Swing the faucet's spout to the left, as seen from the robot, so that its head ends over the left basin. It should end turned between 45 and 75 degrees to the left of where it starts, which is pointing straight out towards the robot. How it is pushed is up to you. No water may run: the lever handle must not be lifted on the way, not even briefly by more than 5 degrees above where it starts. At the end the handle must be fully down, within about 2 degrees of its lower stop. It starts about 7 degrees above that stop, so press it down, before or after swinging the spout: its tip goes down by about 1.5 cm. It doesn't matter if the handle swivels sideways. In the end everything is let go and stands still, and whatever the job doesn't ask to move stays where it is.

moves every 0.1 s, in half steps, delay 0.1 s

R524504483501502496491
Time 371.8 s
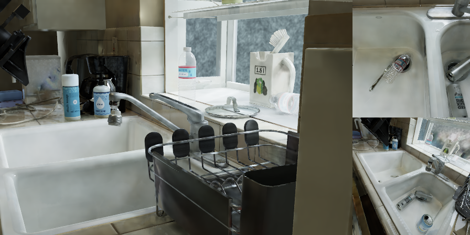C512 R403526496565568533545501410073

R549508466502504493491
R563518450502504493500
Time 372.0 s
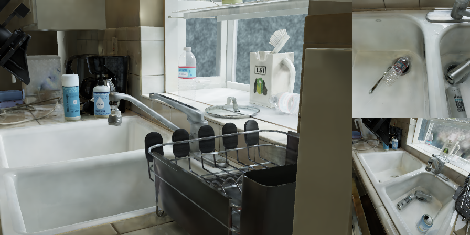C512 R407524494569564533542501409060

R562536446499500496494
R562552452498496501490
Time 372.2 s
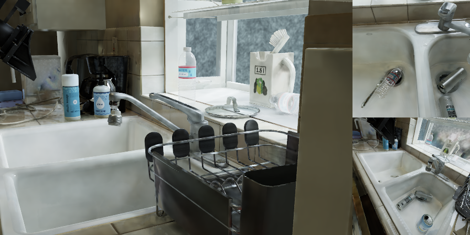C512 R412522491573560532539501408060

R556566454497496505500
R554576454498496509493
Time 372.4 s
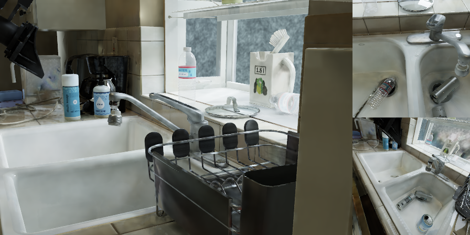C512 R420521485578555531537500407055

R553576452498496509490
R554576454500496506500
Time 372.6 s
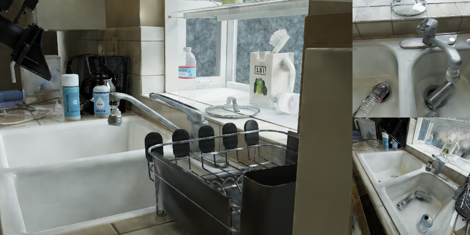C512 R426523481579553530536500407042

R554574454500496506493
R554576454500496506490
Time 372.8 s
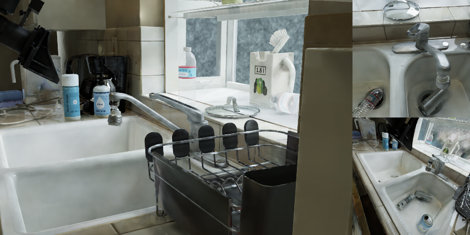C512 R432523477582549530535499406037

R553576452502496508500
R556570454502496506493
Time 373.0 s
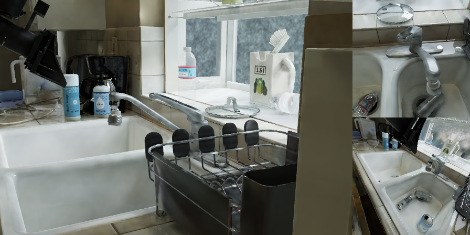C512 R437526472583548529534499406036

R558564453503498503490
R563554456504498499500
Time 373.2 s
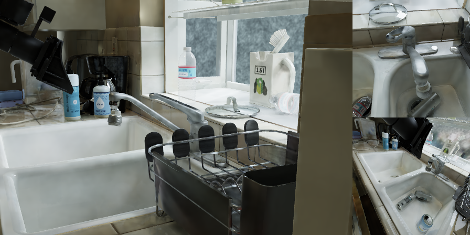C512 R441529469583548529533500406025

R569544458505498496491
R574538461505500495488
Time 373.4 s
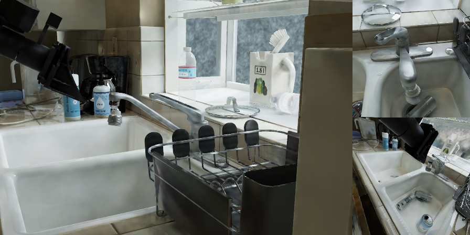C512 R448532464585544529532500405017

R575536465505500495500
R577540477503498497500
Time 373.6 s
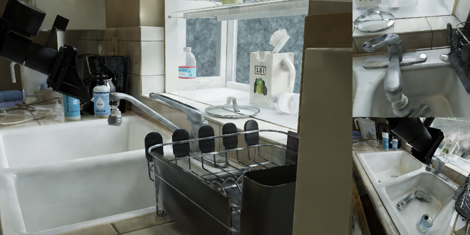C512 R455532461587540528531500405014

R581544486504498501500
R579544509504498501500
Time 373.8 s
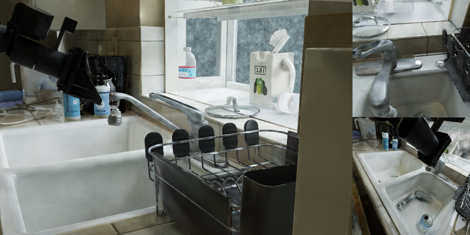C512 R460533460588538528531499405014

R578544526504498501500
R553540527
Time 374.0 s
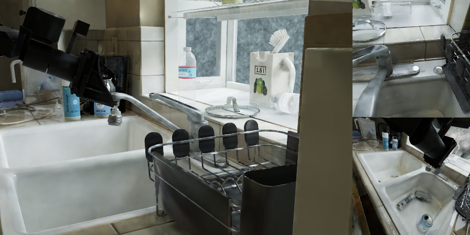C512 R467534460589536528531499405014

R533538537504500505500
R518536543504502505500
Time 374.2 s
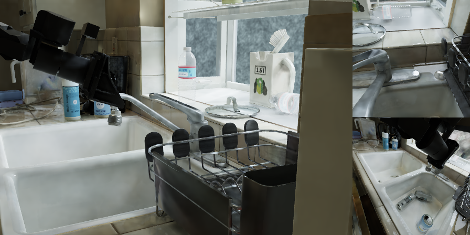C512 R471535462589535530532500405014

R499534558502506506500
R482538571500510508500
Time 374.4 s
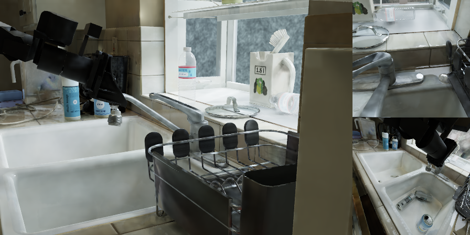C512 R472534465589534530532500405014

R467544577501512510500
R454548583501514512500
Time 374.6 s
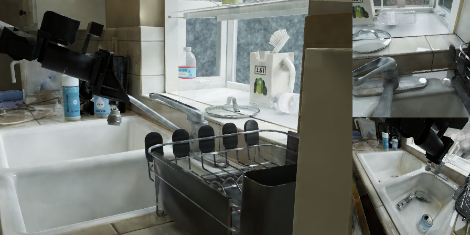C512 R472534470591532528529499404014

R450548588502514514500
R452548588502516514500
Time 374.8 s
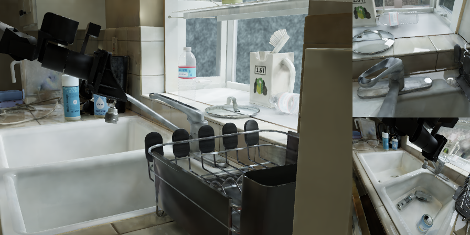C512 R469534479591532525526499404014

R457548586501518512500
R463548583499520513500
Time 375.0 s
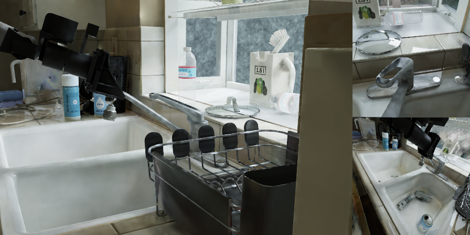C512 R468534485592532523524499403014

R466548580499520513500
R476546579499520511500
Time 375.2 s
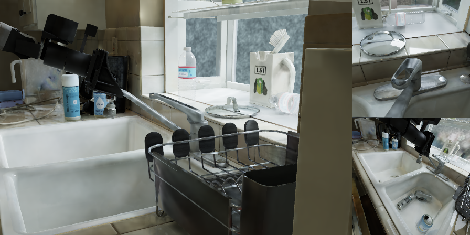C512 R466534494593532518519500402014

R485546583499520511500
R494548585497518511500
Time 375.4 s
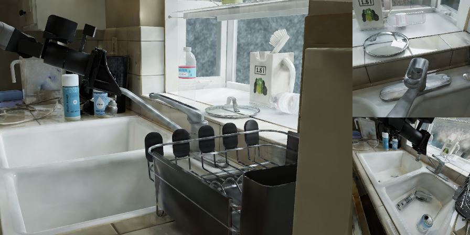C512 R464533499594532515516500401014

R507552587497518513500
R514554588497518513500
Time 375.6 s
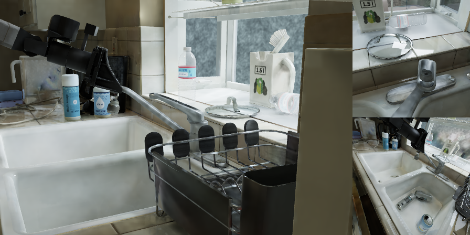C512 R465533508594532510511500401013

R517554586497518511500
R523552585498518509500
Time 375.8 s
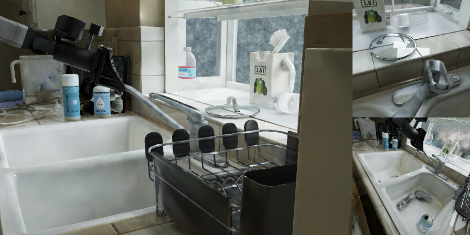C512 R466533513594533507508500400013

R527554582498518509500
R520554557496514509500
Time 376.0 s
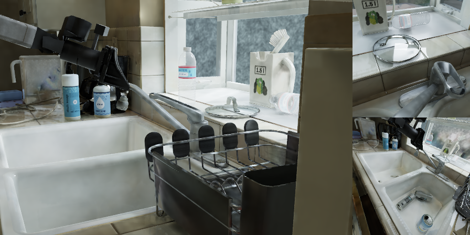C512 R469533522594533503503500400013

R518528505496508509500
R519502457496504509500
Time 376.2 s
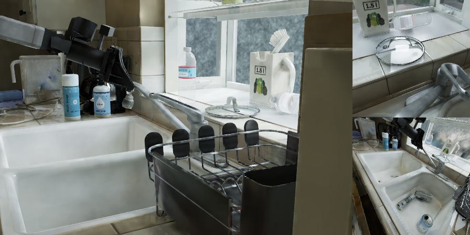C512 R470533524594533501501500400013

R531488440497502505500
R543482424499500502500
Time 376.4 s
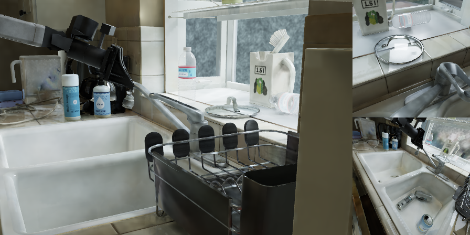C512 R471532523594534500500500400013

R541484429
R545492438495494497500
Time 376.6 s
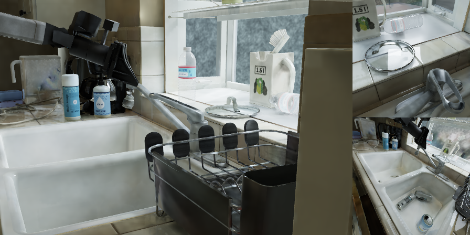C512 R476528514594534497497501400013

R550500449495488491500
R549512458494488493500
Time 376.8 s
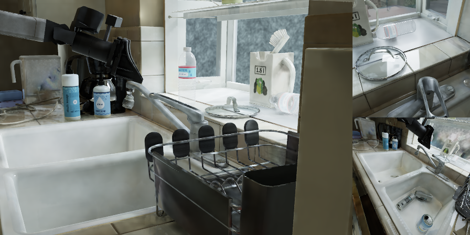C512 R480524510596528499498503400013

R551534451491488496500
R560548448491488496500
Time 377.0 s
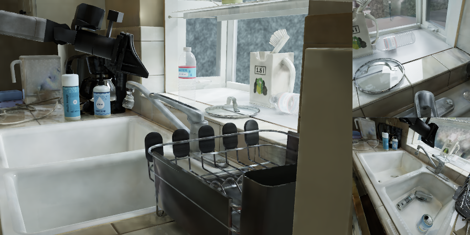C512 R484522505597524500499503400013

R549558466492488500500
R533588478490490509500
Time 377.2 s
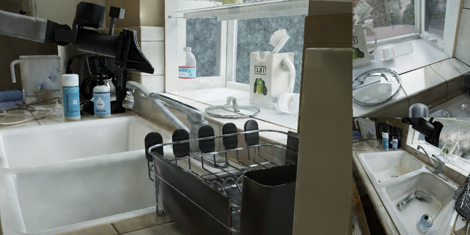C512 R488520501598519501501503400014

R523600494491492511500
R513604503491492511500
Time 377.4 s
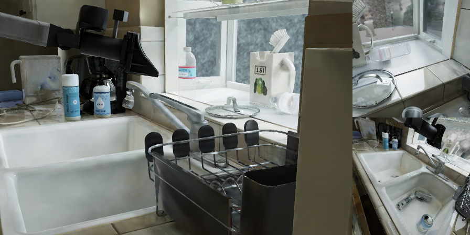C512 R490521500599517503502503400013

R506620498490494515500
R503636495489496522500
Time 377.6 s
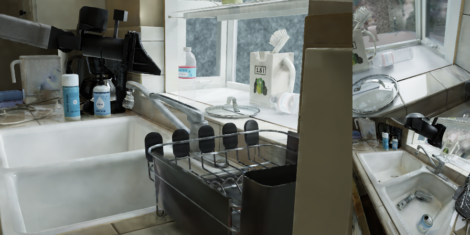C512 R491521501599514503503504400013

R500640494489496522500
R502624493491498519500
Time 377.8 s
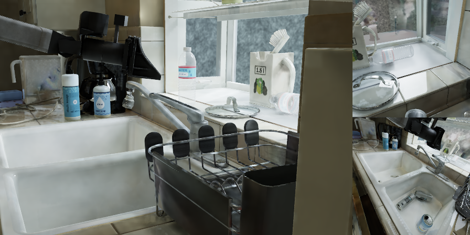C512 R491525501599515504504503400013

R500618492491498519500
R500614492491498519500
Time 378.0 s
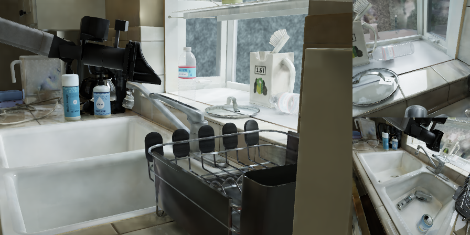C512 R491527501599515504504503400013

R500612492491498519500
R500616492491498519500
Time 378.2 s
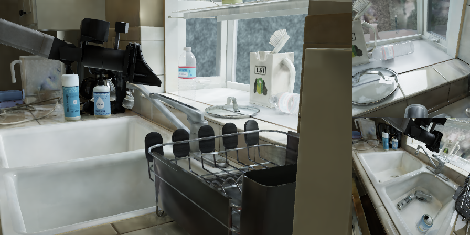C512 R491528501599515504504503400013

R497618490491498519500
R497620490491498519500
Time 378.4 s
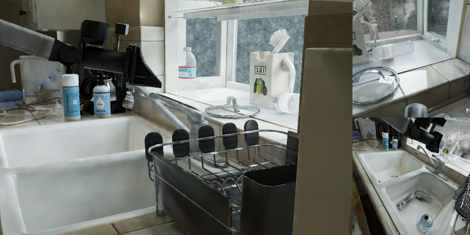C512 R491529501599515504504503400013

R497616490491498521500
R497608490491498519500
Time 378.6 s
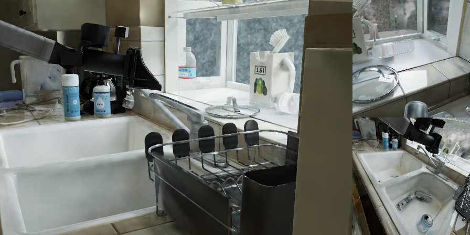C512 R491531501599515504504503400013

R497600490491498519500
R497598490491498519500
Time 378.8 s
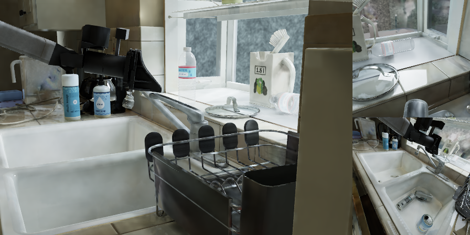C512 R491532501599515504504503400013

R497596490491498519500
R497596490491498519500
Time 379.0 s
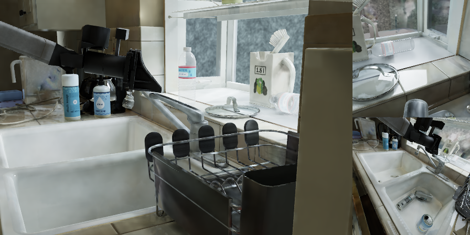C512 R491532501599516504504503400013

R497586490492498517500
R497572490494500514500
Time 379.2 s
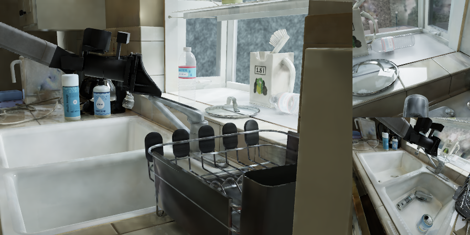C512 R491535501598518505505502400013

R498552492494500510500
R497548490494502510500
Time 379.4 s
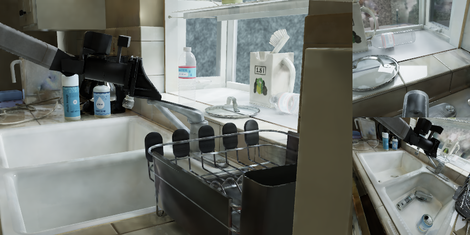C512 R491537501598519506505502400014

R498548492495502512500
R498506494495502512500
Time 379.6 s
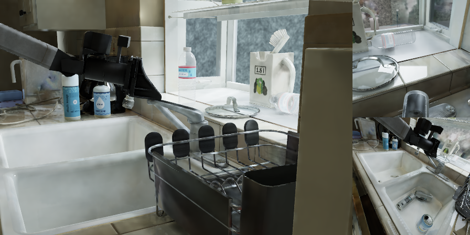C512 R491537501598518506505502400014

R499460496495502512500
R495436497496502507500
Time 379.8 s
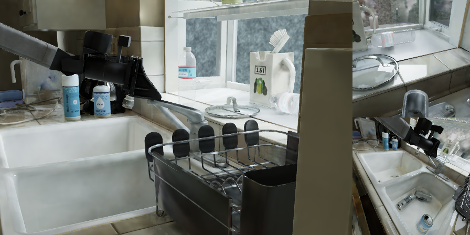C512 R490537500597524505505500400014

R493416504
R478408504503498495511
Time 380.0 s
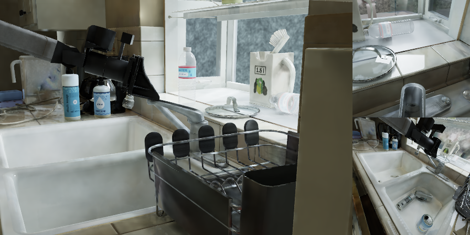C512 R489537500596529504505498400014

R464400504503492495511
R437398498503488497524
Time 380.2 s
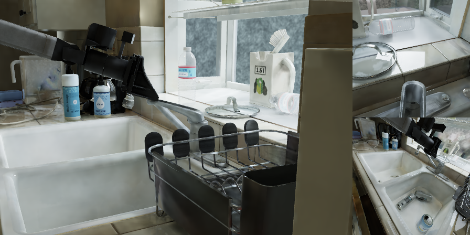C512 R488537500595532506507498400025

R415400494503486497518
R403404493505484496509
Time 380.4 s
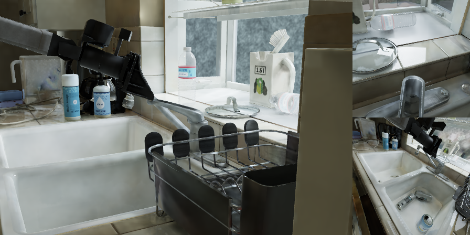C512 R482535498593535507509497400045

R401408500506482498516
R406410499506482498517
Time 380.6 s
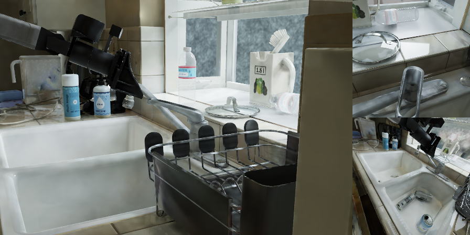C512 R475535498591540511513497401052

R419408499505484495509
R433410498506486492500
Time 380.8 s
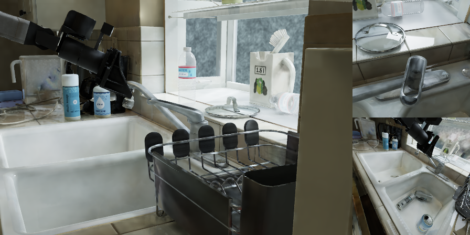C512 R470534497590542514516498401062

R443416497506490490513
R451422495506492490513
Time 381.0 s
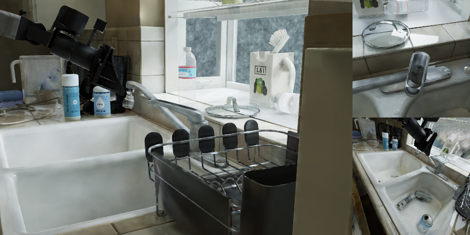C512 R464532497588544517520499402068

R455426496504492491506
R462426498506494490500
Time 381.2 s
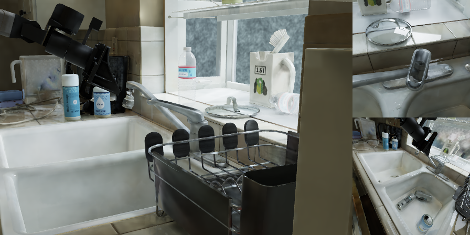C512 R462532497588545518521499402075

R466424497506494490500
R466426497505496488500
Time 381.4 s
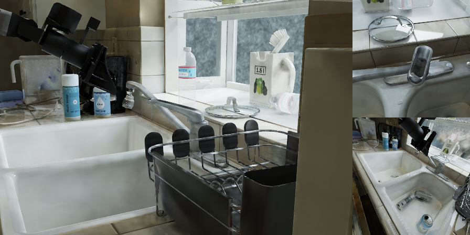C512 R460532497586546520523499403074

R468426496505496488500
R468426496505496488500
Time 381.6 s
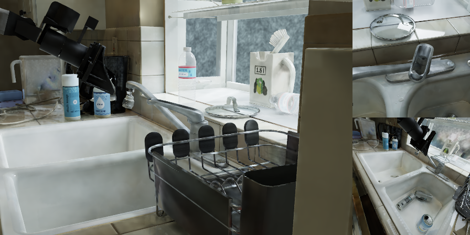C512 R459532496586547520524499403074

R472426497505496488500
R477428498505498488500
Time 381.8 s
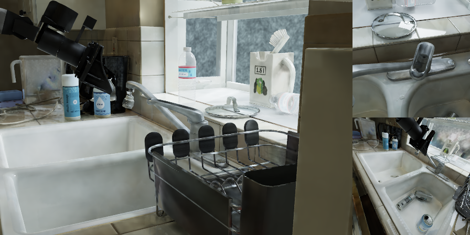C512 R457531496585547522525499403074

R483430498505500486500
R485430498505500486500
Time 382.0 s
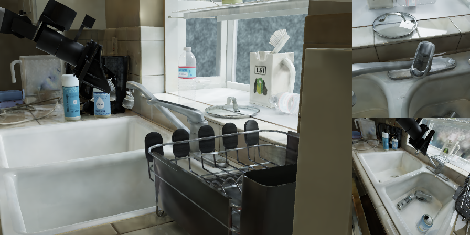C512 R457531496585548522525500403074

R485430498505500486500
R485430498505500486500
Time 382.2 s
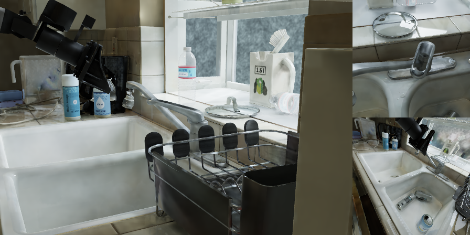C512 R456531496585547522525500403074

R487436499505500486500
R492452500504500491500
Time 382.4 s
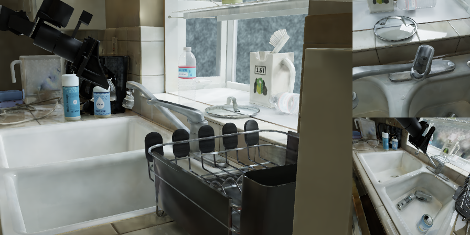C512 R456527496587545522525500403074

R496478501
R501496504
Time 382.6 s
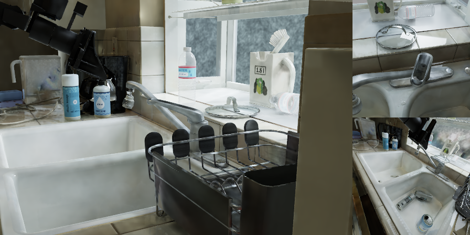C512 R455522496588542523525500403074

hold
R503500503
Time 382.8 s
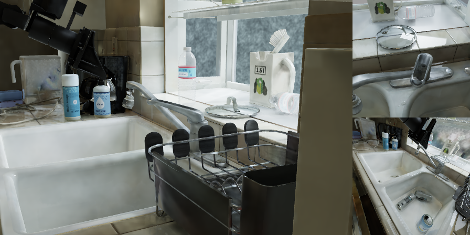C512 R455522496588542523525500403074

R503500503
R503498503
R503498503
R503498503
R504498501
R504498501
R504498501
R504498501
R502498501
